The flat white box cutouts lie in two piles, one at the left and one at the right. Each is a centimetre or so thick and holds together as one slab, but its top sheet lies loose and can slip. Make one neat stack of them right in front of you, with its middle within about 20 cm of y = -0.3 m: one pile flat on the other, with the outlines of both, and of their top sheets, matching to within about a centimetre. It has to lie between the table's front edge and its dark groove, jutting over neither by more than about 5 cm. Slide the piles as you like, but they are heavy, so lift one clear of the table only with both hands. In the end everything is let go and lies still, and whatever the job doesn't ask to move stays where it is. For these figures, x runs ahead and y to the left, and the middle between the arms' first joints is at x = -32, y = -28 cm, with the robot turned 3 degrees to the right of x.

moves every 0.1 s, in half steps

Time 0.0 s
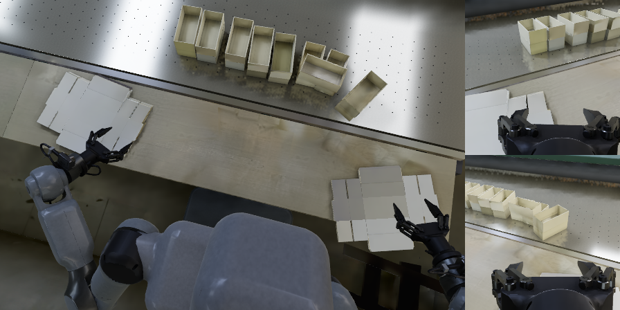C577 R625738272491558581599498513090e582703135 L408772331549556568580502440090e402753203

R506504499498498500500 L494500503498502502500
R509506496498498498500 L487498506499504504500
R523514492493494497500e523446502 L472498515496510513500e433458514
R530520488489492496500e536428506 L459498522495516517500e409440525
R545536482483490495500 L442504529492522524500
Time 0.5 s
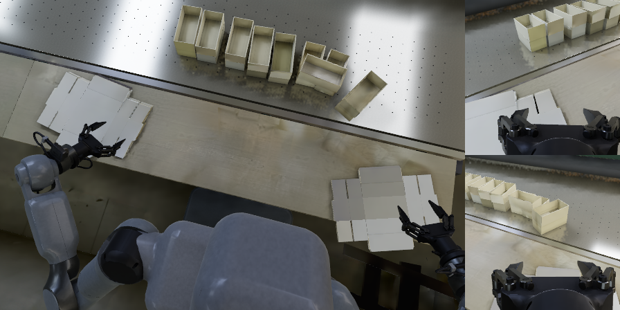C577 R629741271488562577598497518090e588695136 L401771335549562562573509433090e389744208

R549542481482486493500 L431510535489526528500
R562548481480484491500 L417510546488530533500e394402578
R565552480478482492500e569452542 L409512549488532537500e400386585
R568554482478482492500e570456548 L403520546487532539500
R565558480476482490500 L402524544484532537500
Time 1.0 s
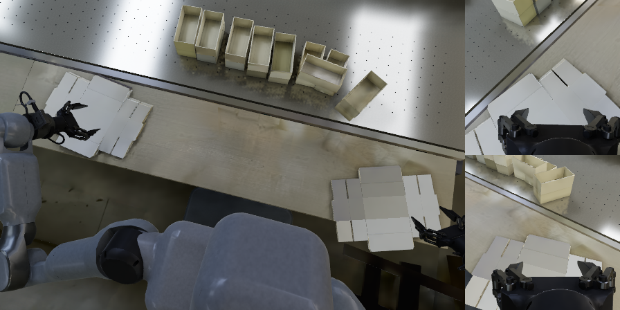C577 R645754265483576563594494534090e602685145 L380773347540582541545522413090e366720230

R564560482478482490500 L403524548486532537500
R562560483478480492500 L403526548487532539500e467392599
R562562481476482492500 L403528546487530539500e480388601
R560564483476482492500 L402530544487530539500
R556566486478480492500 L402536542486530537500
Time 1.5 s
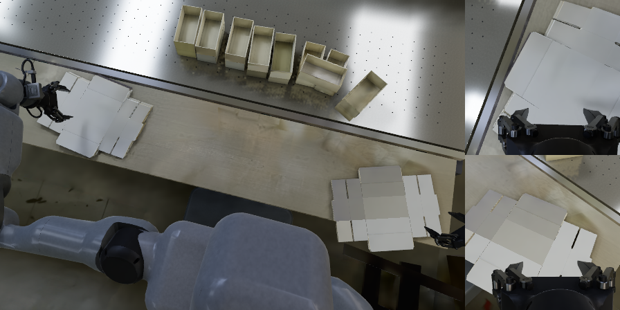C577 R661769260481588543586494551090e617682159 L357778361519595523507522403090e361694258

R554568484478482492500 L400536540485532539500
R550572483478482492500 L397540537485532541500
R548574485478482492500 L399542537485530539500
R540570487479484494500 L410544530486528537500
R533564490481484495500 L418542529488526535500
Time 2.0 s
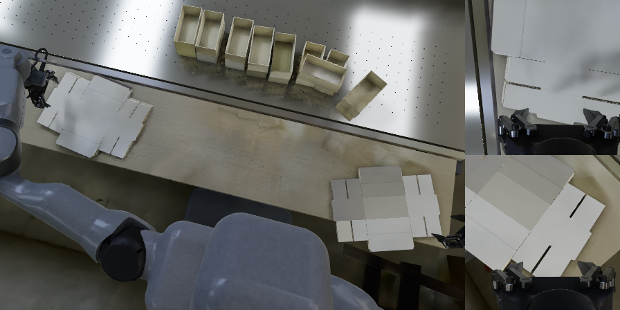C577 R674786255483596523576498564090e627683174 L335788373491599512472509404090e372679287

R523554492485488495500 L438538517490520526500
R515546493487490496500 L450532513494514521500
R507530495491494497500 L467524506494510513500
R506520497494496499500 L480516502496506509500
R504510497 L488506500
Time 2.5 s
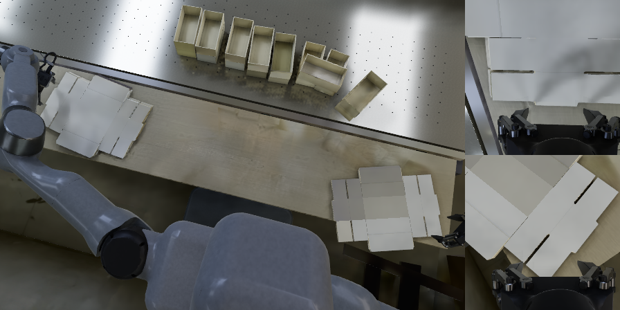C577 R677794255485598515572501569090e630685182 L327794377479597509462500408090e379683297

R502504498 L495502497
R499502496
hold
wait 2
R496508491 L494506501
R491514485 L490512502
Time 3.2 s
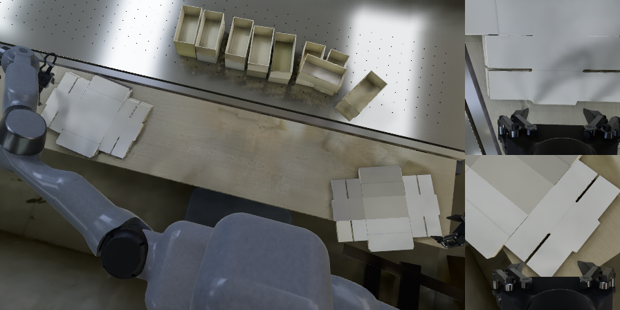C577 R677795254485598514572501570090e630685182 L325795376478597509462500408090e380684298

R489524486500502500500 L490524500
R492530489 L494530501
R494528491 L498528498
R497524496 L500524500
R498518500 L502516502
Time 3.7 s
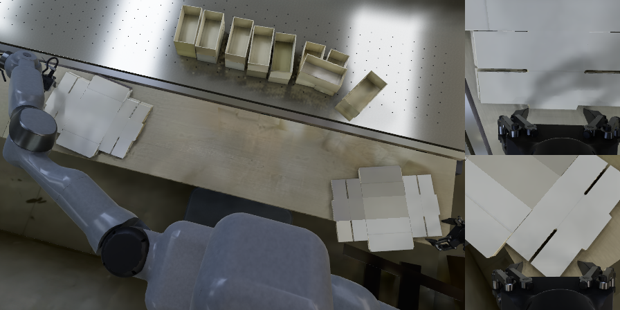C577 R675801251485598514572501569090e630684182 L324801376478597508462499408090e382688300

R498512500 L502512502
R500506502 L502506502
L502504500
L504504499
L504504499
L504502499
L504502499
L504504499
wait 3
R500502500
R500504500
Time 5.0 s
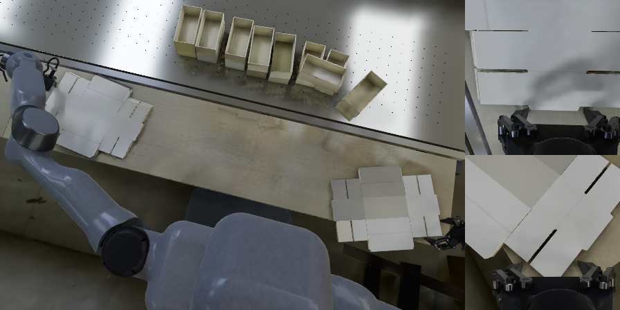C577 R676802252485598515572501569090e631684183 L324802377478597509462500408090e382689300

R500500500
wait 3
R496498503502500500500 L506502497
R491496506504500497500 L511502496
R482496511 L523502492
R476498514502502500500 L530502488
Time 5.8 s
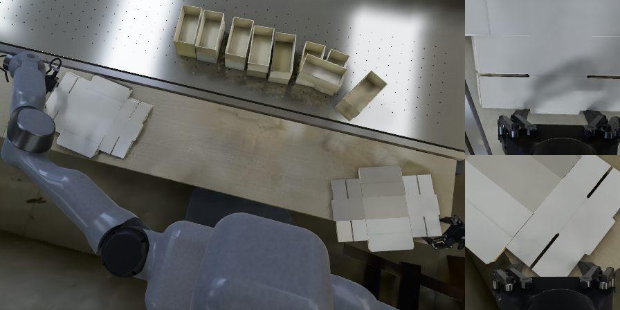C577 R673802253486598515573500568090e630684181 L326802376477597509462500407090e381687299

R461496509502506502500 L543502480497500494500
R440496503505510503500 L557504476496500491500
R421496500505510505500 L566504472496500489500
R414496495505512505500 L574504468496498487500
R412496498505512505500 L577504468496498487500
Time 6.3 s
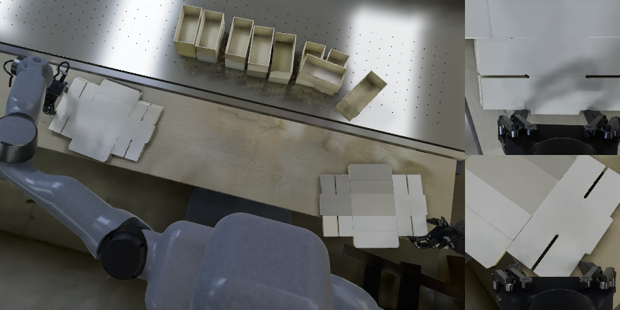C577 R659802253487597520580499560091e626681173 L338801369483598506465500406090e375681292

R409496502505512505500 L577502468496498487500
R412496508505512505500 L578500470496500489500
R410496510505510505500 L578500470496498489500
R413496514505510505500 L578502470496498489500
R412496518507508505500 L578502470498498488500
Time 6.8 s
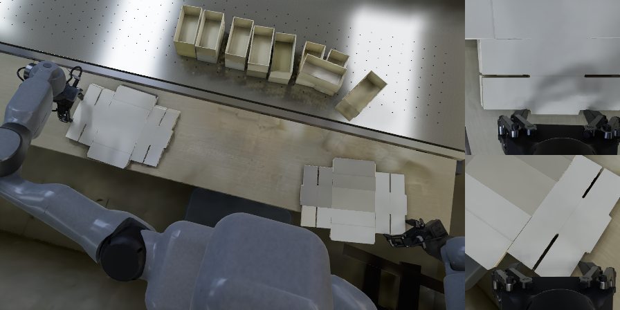C577 R640802254487596524587499550091e621679165 L355801361491600502468499405090e370680284

R415496524507506505500 L578500470498498490500
R415496525505508505500 L578500472496498491500
R418496531505506505500 L579500474498500490500
R417494533507504505500 L577500474499498492500
R421494537507504503500 L576500472499498492500
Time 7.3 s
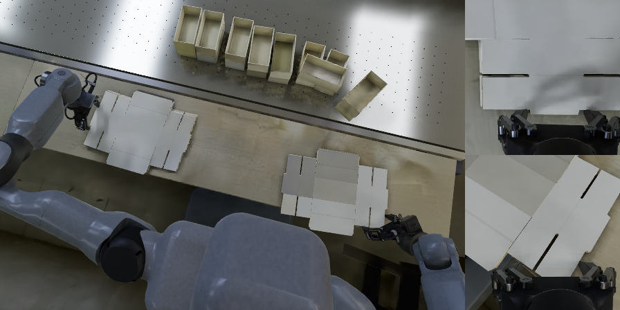C577 R622802260488595529591499543091e619679163 L371802354496600500471499404090e367680278

R422494539505502505500e511500516 L579498474499498492500
R425494544507500505500e517498525 L576498472499498492500
R427496546507500503500 L577498474499498494500
R427496546505500503500 L577498474
R425494548505498505500 L579498474499498496500
